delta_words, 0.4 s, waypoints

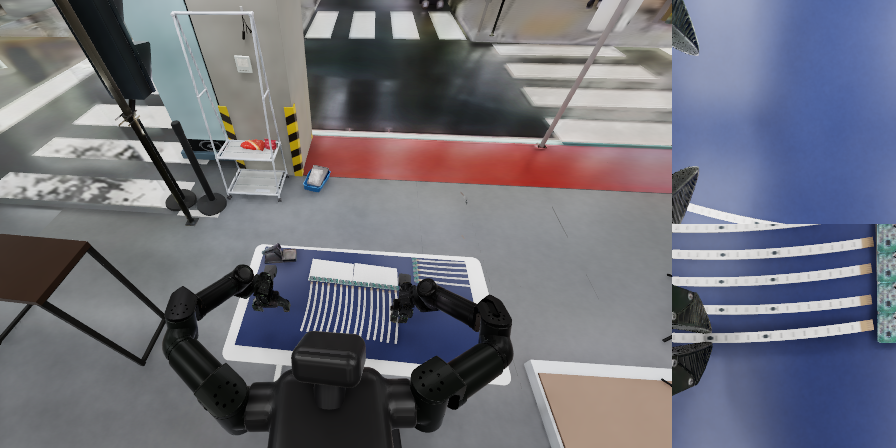R 249 1275 511, 0 100 1, 99 0 -16, 9. L -294 1247 541, 0 100 0, 100 0 -3, 95. Camera 1308, -1 76 65, 100 2 0

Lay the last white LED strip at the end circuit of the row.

R left 1 down 17 away 5 tipnear 1 cw 1 close 4 L right 0 tipaway 0
